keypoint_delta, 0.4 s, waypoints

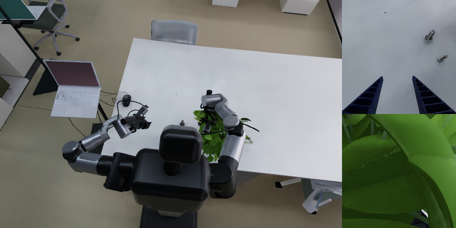R 255 1282 532, -7 86 -51, -96 9 27, 16. L -132 1213 610, 46 71 53, 76 0 -65, 54. Camera 1410, 2 88 48, 100 -2 0

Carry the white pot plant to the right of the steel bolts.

R493473499537497489463504510 L500500500504500497498500503
